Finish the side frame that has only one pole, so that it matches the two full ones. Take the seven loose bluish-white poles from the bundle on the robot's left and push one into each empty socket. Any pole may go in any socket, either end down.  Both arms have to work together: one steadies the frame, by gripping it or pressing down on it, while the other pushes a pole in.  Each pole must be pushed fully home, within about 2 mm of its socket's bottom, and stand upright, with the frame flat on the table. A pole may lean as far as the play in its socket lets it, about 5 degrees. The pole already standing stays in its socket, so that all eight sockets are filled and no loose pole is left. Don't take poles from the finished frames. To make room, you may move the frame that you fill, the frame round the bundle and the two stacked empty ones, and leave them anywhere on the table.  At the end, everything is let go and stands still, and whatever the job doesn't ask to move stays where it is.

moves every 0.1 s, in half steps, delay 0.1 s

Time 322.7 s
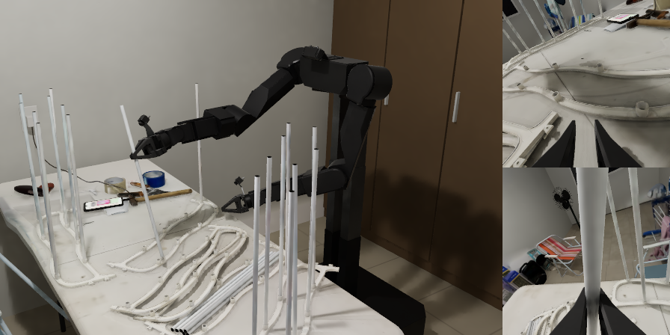C520 R404640650437518425432533565010e479631749 L471721726405526485494531595020e579679703

R496506507e494496508 L499500490
R496506507e493496507 L501502491
R496506507 L502502494
R498502503
hold
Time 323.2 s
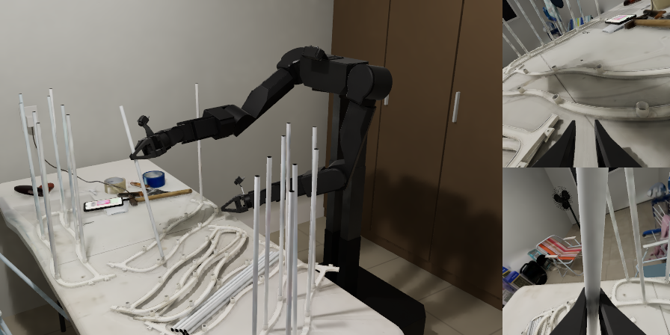C520 R403640651437518425432534565010e478631750 L470721725404526486495533594020e579678702

hold
L499498504
hold
hold
hold
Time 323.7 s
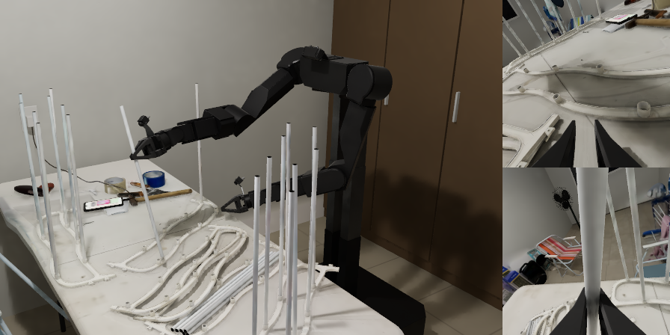C520 R404640651437518425432533565010e478631750 L470721725405526485495533594020e579678702

hold
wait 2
R498506503
R496510509
R494516513
R494516513500502500491
